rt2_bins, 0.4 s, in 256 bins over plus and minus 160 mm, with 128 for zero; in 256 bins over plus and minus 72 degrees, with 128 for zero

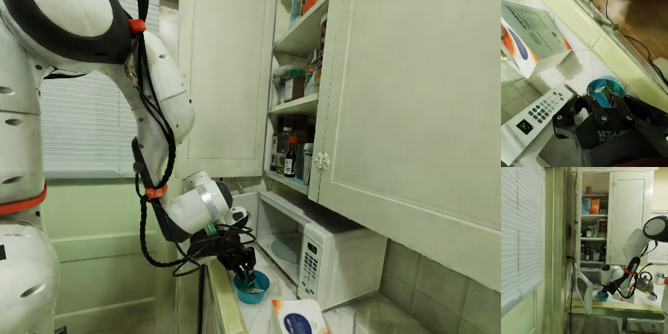R 470 -15 95, 34 -38 -86, -15 88 -45, 36. Camera 53 -404 503, 71 69 -13, 70 -71 7

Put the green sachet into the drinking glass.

0 136 132 129 161 121 52 152
